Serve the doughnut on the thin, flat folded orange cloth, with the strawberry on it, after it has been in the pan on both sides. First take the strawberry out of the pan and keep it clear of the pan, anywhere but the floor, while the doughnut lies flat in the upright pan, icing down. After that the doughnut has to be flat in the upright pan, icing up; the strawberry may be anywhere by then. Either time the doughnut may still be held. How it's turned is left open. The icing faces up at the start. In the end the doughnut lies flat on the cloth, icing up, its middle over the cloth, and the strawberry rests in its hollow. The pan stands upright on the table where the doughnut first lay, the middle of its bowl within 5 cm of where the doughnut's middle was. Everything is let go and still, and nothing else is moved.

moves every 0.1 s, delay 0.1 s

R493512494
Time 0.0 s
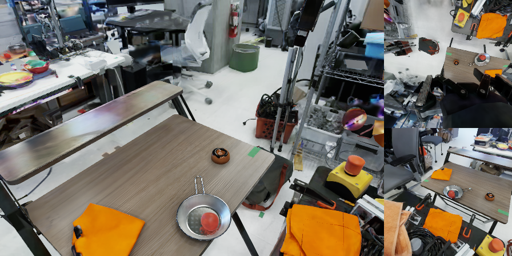C535 R558543392495598520456516412088e625452281

R486524488498501500500
R479534483
R480529486
R478531486499502501500
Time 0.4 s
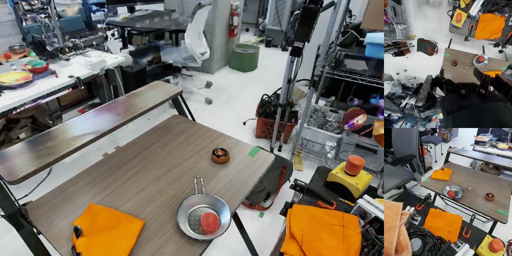C535 R555551388497598518456515411088e624452283

R477532486498503501500
R475535484498503501500
R479528487498503501500
R478530486498503502500
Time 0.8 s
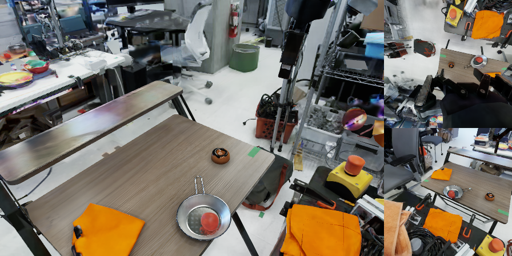C535 R551559384498599516456513411088e620452285

R477531485498503502500
R475535483498503502500
R479528486499503502500
R478530486499503501500
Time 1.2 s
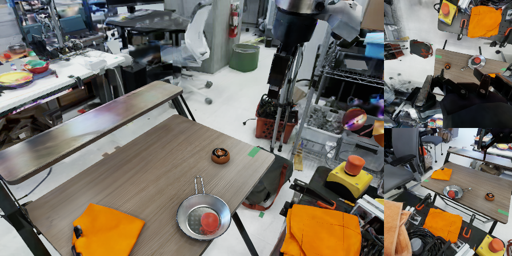C535 R545568379498599514455511411088e616452288

R477532485498503501500
R475536483498503502500
R479529486498503502500
R478530486498503502500
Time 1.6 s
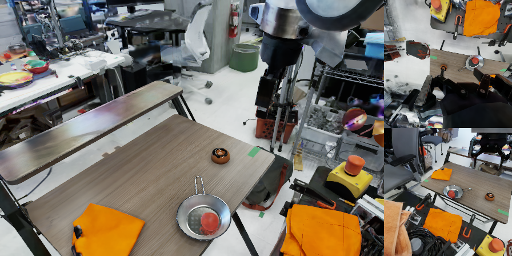C535 R540577374499599512454510412088e611452292

R477532485498503501500
R475535483498504501500
R479529486499503501500
R478531486498503501500
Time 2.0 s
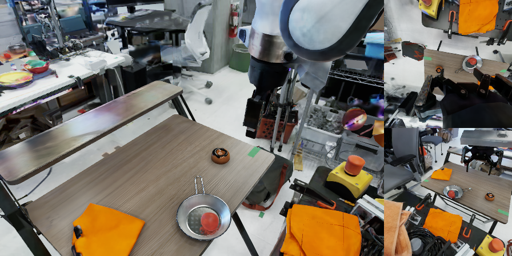C535 R535587369500600509453508412088e604453296

R477533485498503502500
R474536483498504502500
R478529487498503501500
R477531487498503501476
